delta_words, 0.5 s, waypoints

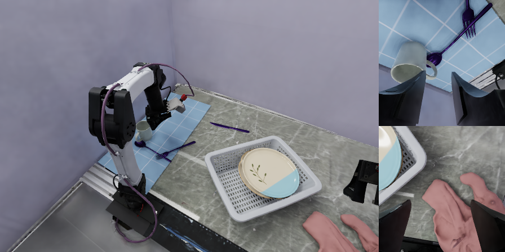R 470 470 185, 21 76 62, 95 -1 -31, 86. L -158 558 533, 12 99 -4, 17 -6 -98, 37. Camera 703, -1 73 68, 100 1 0

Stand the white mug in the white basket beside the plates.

R right 0 open 1 L left 65 down 29 away 83 tipaway 3 cw 17 tipleft 1 open 1
